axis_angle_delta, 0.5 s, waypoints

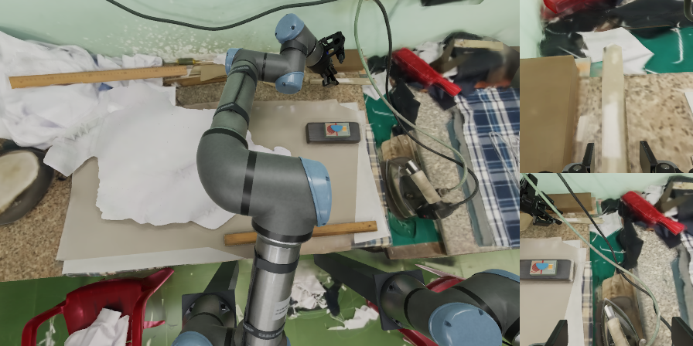R 370 -378 420, 48 -2 -87, -3 -100 0, 88. L 780 -197 25, -2 -69 -72, -100 4 0, 43. Camera 291 159 748, 20 -6 -98, -9 -100 4

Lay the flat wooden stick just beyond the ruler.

left position: 0.1 0.0 -1.8; rotation: 0.06 0.14 0.99 0.3; gripper: 4.3
